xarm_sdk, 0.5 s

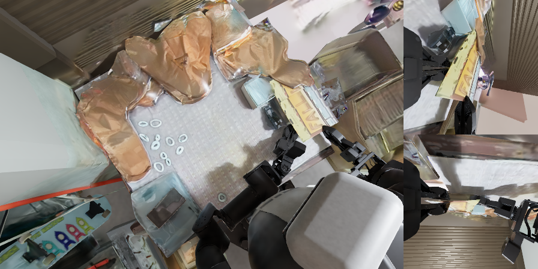R 144 -386 70, 95 14 -30, 29 4 96, 6. L 217 -299 28, 45 -79 -42, -87 -50 1, 0. Camera 303 114 1021, 9 -5 -99, -52 -85 -1
right.set_servo_cartesian([143.7, -386.3, 70.3, 107.2, 0.0, 98.3])
right.set_gripper_position(54)
left.set_servo_cartesian([217.2, -299.3, 27.7, 179.1, -64.9, -59.3])
left.set_gripper_position(0)

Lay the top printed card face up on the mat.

right.set_servo_cartesian([134.2, -386.9, 69.7, 107.4, 0.0, 98.2])
right.set_gripper_position(0)
